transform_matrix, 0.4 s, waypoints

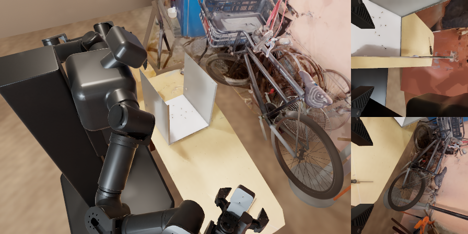R 267 -565 316, 71 38 -60, 48 -88 0, 108. L 163 253 253, 7 -81 -58, -100 -9 0, 108. Camera -76 -739 1114, 27 58 -77, 91 -42 0
right matrix: 0.524 0.477 0.706 0.267 0.286 -0.879 0.382 -0.565 0.802 0.002 -0.597 0.316; gripper: 0.108
left matrix: 0.056 -0.996 0.073 0.163 -0.580 -0.091 -0.809 0.253 0.813 0.003 -0.583 0.253; gripper: 0.108

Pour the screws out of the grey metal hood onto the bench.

right matrix: 0.484 0.527 0.699 0.287 0.255 -0.849 0.463 -0.545 0.837 -0.046 -0.545 0.294
left matrix: 0.054 -0.996 0.074 0.162 -0.581 -0.092 -0.809 0.252 0.812 0.001 -0.583 0.253
